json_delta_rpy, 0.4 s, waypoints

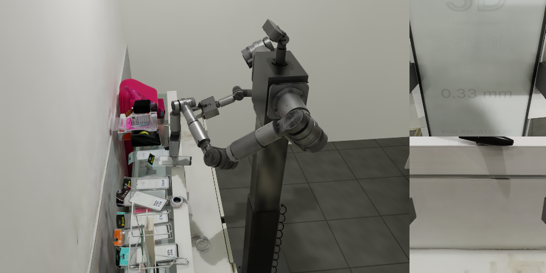R 366 -413 211, 93 1 -37, 2 -100 1, 80. L 483 25 228, 5 -1 -100, -13 -99 1, 74. Camera 495 1559 1407, -9 -82 -56, -99 10 0

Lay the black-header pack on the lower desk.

{"right": {"position": {"x": -1.3, "y": 1.1, "z": -2.2}, "rotation": {"roll": 0.2, "pitch": 0.1, "yaw": 0.0}}, "left": {"position": {"x": 0.6, "y": 2.1, "z": 37.0}, "grip": 0.85}}
